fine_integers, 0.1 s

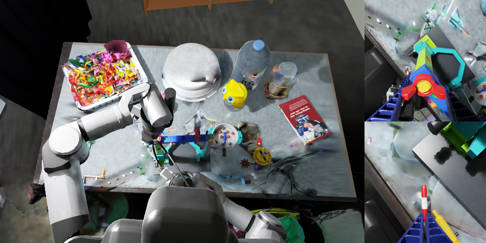R 299 21 37, 28 39 -88, 82 -57 1, 6. L 423 88 298, 4 7 -100, 85 -52 0, 55. Camera 39 -12 1326, 40 0 -91, 5 -100 2
29941,2059,3736,-25226,-13230,-6474,636,42344,8768,29790,-27007,-15119,-1076,5535

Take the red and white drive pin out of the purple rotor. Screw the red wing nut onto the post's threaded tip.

29501,4442,3054,-24611,-14086,-6340,0,42395,8731,29819,-27978,-13343,-1129,4182
